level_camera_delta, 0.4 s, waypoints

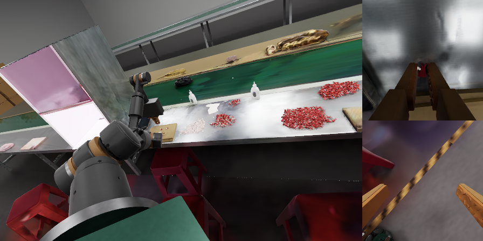R 473 870 -264, 42 88 23, 46 2 -89, 72. L -344 533 808, 0 100 1, 96 0 -27, 9. Base. Head 63 49. Camera 545, -21 56 80, 94 34 0

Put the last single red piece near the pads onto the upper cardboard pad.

R500500500500500500500 L499493498499500500492 B500500499 E500500
